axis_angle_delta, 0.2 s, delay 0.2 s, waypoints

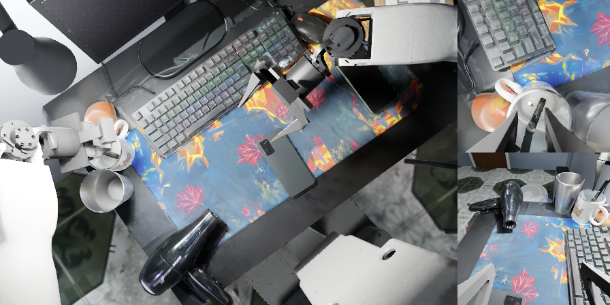R 431 -76 193, -1 91 -42, 100 1 0, 89. L 620 189 133, -20 -35 -91, -87 49 1, 27. Camera 387 44 904, 5 -5 -100, -67 -74 0

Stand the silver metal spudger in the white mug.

right position: 0.0 0.0 0.0; rotation: -0.67 -0.74 -0.06 0.3; gripper: 9.0
left position: 0.0 -0.3 -0.1; rotation: -0.86 0.41 -0.30 0.9; gripper: 3.3
